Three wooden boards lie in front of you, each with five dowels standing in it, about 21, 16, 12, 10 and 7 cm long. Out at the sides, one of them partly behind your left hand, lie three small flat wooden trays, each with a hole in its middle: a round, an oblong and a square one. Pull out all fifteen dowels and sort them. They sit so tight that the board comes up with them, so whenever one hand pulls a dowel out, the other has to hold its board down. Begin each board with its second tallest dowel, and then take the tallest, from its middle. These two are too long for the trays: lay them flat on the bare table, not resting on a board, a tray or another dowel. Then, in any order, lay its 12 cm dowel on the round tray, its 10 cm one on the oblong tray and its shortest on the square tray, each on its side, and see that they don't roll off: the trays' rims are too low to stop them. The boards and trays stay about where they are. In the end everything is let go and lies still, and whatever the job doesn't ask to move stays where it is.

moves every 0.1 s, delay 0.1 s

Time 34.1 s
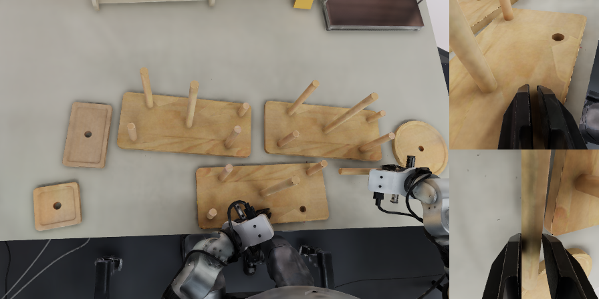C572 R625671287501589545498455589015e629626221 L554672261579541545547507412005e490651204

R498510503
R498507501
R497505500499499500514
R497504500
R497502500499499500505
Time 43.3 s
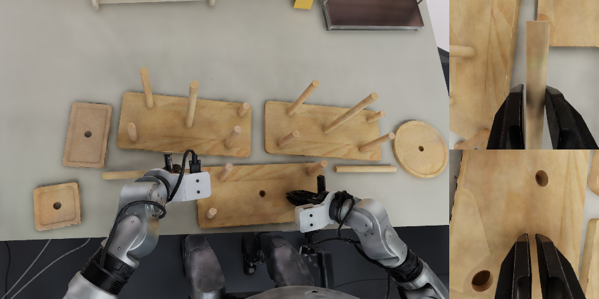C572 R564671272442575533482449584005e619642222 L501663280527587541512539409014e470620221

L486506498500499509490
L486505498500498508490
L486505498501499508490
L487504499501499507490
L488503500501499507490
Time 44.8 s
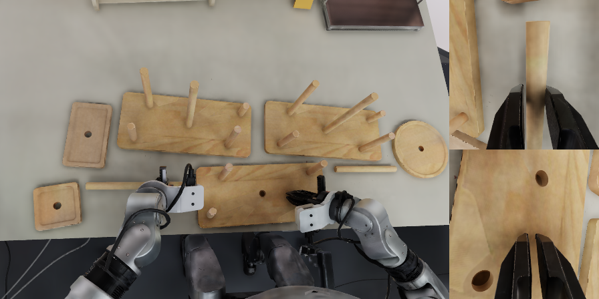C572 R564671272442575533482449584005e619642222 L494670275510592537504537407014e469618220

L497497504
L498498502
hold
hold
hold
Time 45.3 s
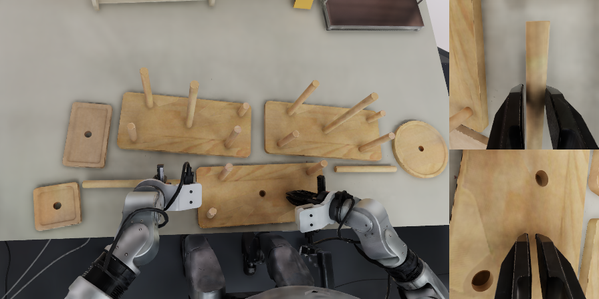C572 R564671272442575533482449584005e619642222 L493670276509592538505538408014e469618220

hold
L501506502
L501512505
L500515505
L499516502
L500511501499501501490
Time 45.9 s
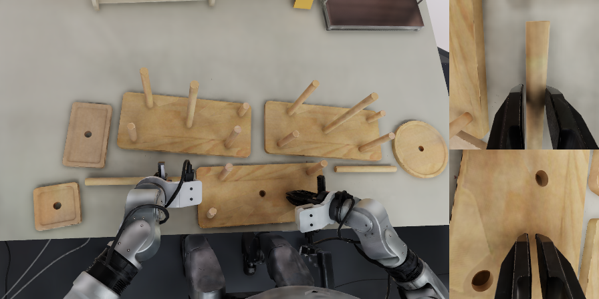C572 R564671272442575533482449584005e619642222 L494672278509592539505539408014e470620221

L501507501
L501504500499501501514
L502503500
L502502499499501500505
L501502497
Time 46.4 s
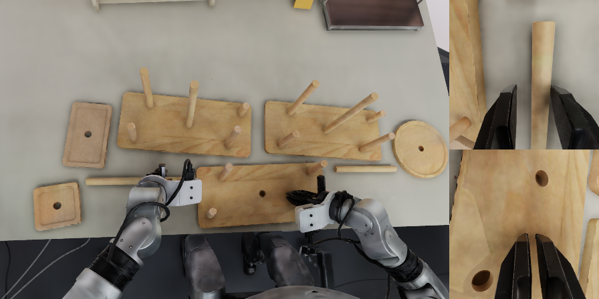C572 R564671272442575533482449584005e619642222 L494674279508591540504539408025e470622222

R500498500 L501499497
R499495501501499500500 L501496497
R499487501 L502488494
R499478502 L503483490499500498500
R505475502501502505540 L517481492500502492500
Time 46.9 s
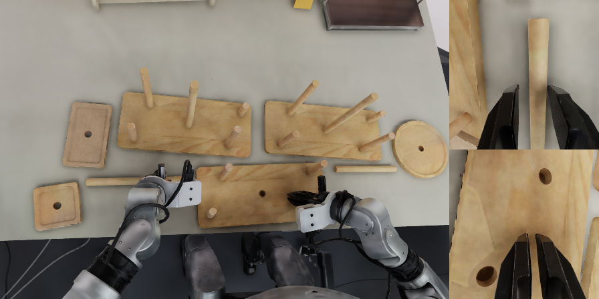C572 R565670271444577530481453586005e619642222 L493672278507592538503538408022e470620221

R510475502500503509540 L533480497501504486500
R508482502500503508527 L529485500501504488500
R508482503500503509508 L529487496499504488500
R511484501499505510500 L533485495499505486500
R512486501499506509500 L533485495500505486500
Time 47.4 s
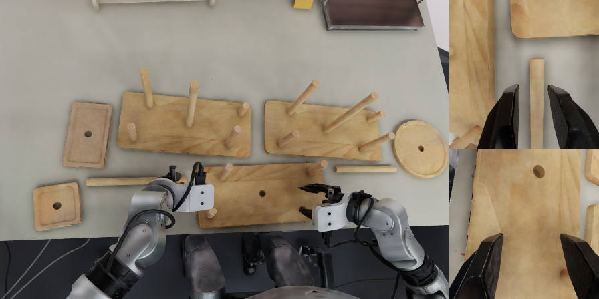C572 R570666269439575527490459591046e622640219 L503665276523590538504538408022e469618220

R513487503498507509500 L533483493499506486485
R515489505497508509500 L534482491499507485485
R514491505497508508500 L530484492499507486493
R513491509498508508500 L532487490499507486500
R514492511497509508500 L537489488500507485500
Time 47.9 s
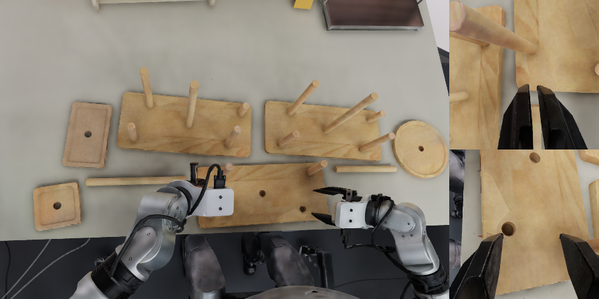C572 R577664267434571527505469595046e623639213 L516658274544583536504538407004e470622221

R515493514497510508500 L542495486500507484500
R514493516497511508500 L543502485500506485500
R510492519497511508500 L542510486499504486500
R508491522497510509500 L542515487499503488500
R506491521498509508500 L536516489499502491500
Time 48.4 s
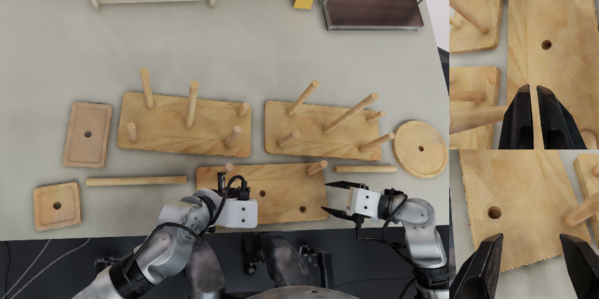C572 R583664271431567529522481596046e623639214 L534657269564570533506538408004e473630223

R503491523498508508500 L536517496499500492500
R499491524498508508500 L534516501499498492500
R498492522499507507500 L531516504499498493500
R497493517499505506500 L524514505498498496500
R496492515500504505500 L520510506
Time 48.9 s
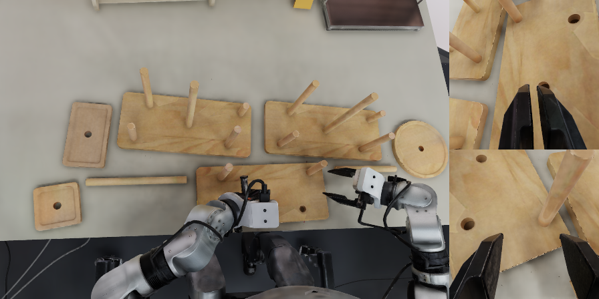C572 R584663279428562531533492594046e621640220 L548663270571561536513538408004e480641227

R495492514501503504500 L517508505498499499500
R495492512502502503500 L514507503
R496492511503502503500 L513505501499500499500
R496492510503502502500 L512504500
R496492511503502502500e502496506 L512503500499501498500
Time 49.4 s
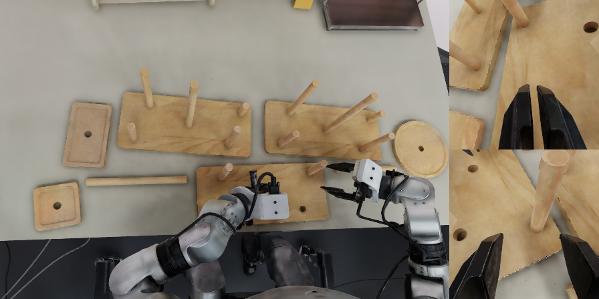C572 R584663281427561531537497593046e620641223 L553665274571560537517537409004e485644232

R496491511503501502500e502495507 L511503501
R497491510503501502500 L511502501
R497491510504501502500 L511501499
R498492509504501501500 L509500497
R498491509505501501500 L507499496
